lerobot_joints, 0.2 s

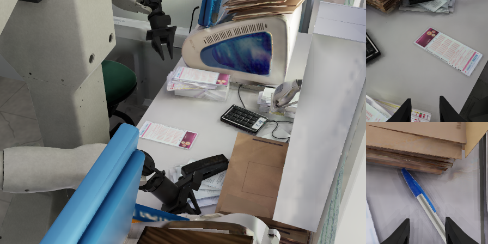R joints 3 -48 35 107 -54 -24 -32, 497 -256 27, 73 4 -68, 13 -99 8, 34. L joints -58 28 23 -136 7 14 50, 239 247 176, 48 -67 -57, -82 -58 -2, 27. Camera 705 -997 989, -24 73 -64, 95 31 0
{"right_j1.pos": 3.4, "right_j2.pos": -47.8, "right_j3.pos": 35.2, "right_j4.pos": 106.6, "right_j5.pos": -53.7, "right_j6.pos": -24.3, "right_j7.pos": -32.0, "right_grip.pos": 38, "left_j1.pos": -58.3, "left_j2.pos": 27.8, "left_j3.pos": 22.7, "left_j4.pos": -135.6, "left_j5.pos": 6.8, "left_j6.pos": 13.9, "left_j7.pos": 49.8, "left_grip.pos": 30}

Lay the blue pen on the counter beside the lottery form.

{"right_j1.pos": 2.3, "right_j2.pos": -47.1, "right_j3.pos": 36.0, "right_j4.pos": 103.5, "right_j5.pos": -52.3, "right_j6.pos": -22.6, "right_j7.pos": -30.7, "right_grip.pos": 37, "left_j1.pos": -58.3, "left_j2.pos": 27.8, "left_j3.pos": 22.7, "left_j4.pos": -135.6, "left_j5.pos": 6.8, "left_j6.pos": 13.9, "left_j7.pos": 49.8, "left_grip.pos": 30}
